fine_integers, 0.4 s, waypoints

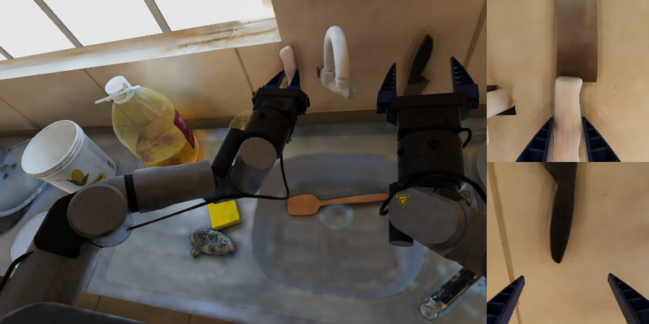R 626 -309 383, 100 -3 8, 3 100 -4, 85. L 696 -52 331, 98 -13 -14, 14 99 1, 27. Camera 155 -212 829, 48 36 -80, 19 -93 -30
62640,-30856,38284,-99,14943,-529,8501,69582,-5181,33063,1240,17026,-952,2682

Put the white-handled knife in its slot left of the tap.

62667,-30789,38229,-161,14804,-517,8489,69582,-5181,32063,1234,16936,-907,0
